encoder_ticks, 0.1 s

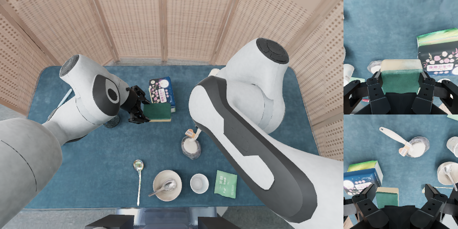R joints 22 -11 -10 -136 18 127 43, 462 -104 274, 0 29 -96, -100 -5 -1, 85. L joints -41 4 30 -134 -43 134 -117, 497 78 193, 0 -47 -88, 100 4 -2, 57. Camera 230 -18 856, 36 0 -93, 2 -100 1
2296,1918,1936,497,2252,3495,2537,85,1584,2093,2392,525,1555,3573,722,57

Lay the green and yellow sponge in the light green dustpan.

2341,2021,1974,560,2331,3544,2563,85,1576,2074,2380,473,1535,3628,734,17
